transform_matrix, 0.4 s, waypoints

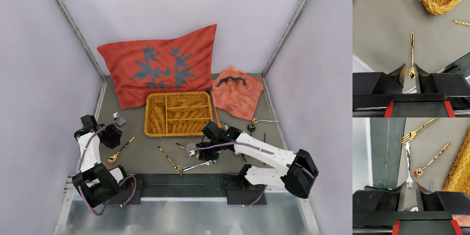R 105 -112 96, -13 49 -86, 98 21 -3, 27. L 195 349 97, 41 -32 -85, -63 -78 -1, 26. Camera -165 -2 963, 50 4 -86, 0 -100 -4
right matrix: -0.166 0.977 -0.133 0.105 0.845 0.210 0.492 -0.112 0.509 -0.031 -0.860 0.096; gripper: 0.027
left matrix: 0.661 -0.627 0.413 0.195 -0.539 -0.779 -0.320 0.349 0.522 -0.011 -0.853 0.097; gripper: 0.026

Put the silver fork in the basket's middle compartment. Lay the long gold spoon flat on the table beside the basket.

right matrix: -0.237 0.960 -0.149 0.096 0.839 0.280 0.466 -0.107 0.489 -0.014 -0.872 0.091; gripper: 0.026
left matrix: 0.656 -0.659 0.368 0.182 -0.568 -0.752 -0.334 0.347 0.497 0.010 -0.868 0.091
